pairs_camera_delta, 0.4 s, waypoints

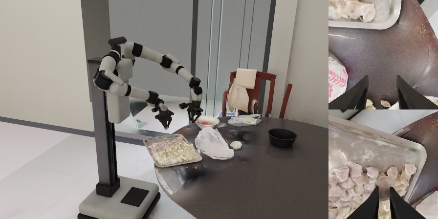R 13 106 1784, 14 83 54, 79 -42 44, 13. L 181 68 1876, -19 94 28, -36 -33 87, 36. Camera 820, 0 -94 -34

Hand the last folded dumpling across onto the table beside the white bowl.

R: position x=+38 y=-33 z=+3 rotation rx=+6.4 ry=-7.8 rz=-10.0 grip=-1 | L: position x=-18 y=-19 z=-12 rotation rx=-15.8 ry=-20.5 rz=+8.4 grip=+1
